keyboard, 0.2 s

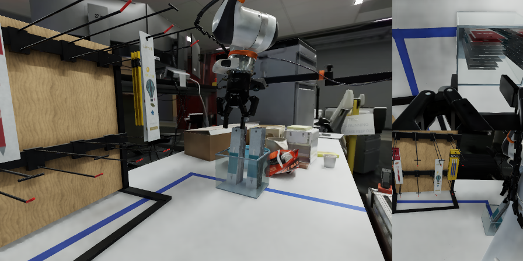R 120 75 634, -15 97 -18, 80 1 -60, 53. Camera 267, 0 13 99, 100 2 0

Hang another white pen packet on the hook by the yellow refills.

> d1 f2 w1
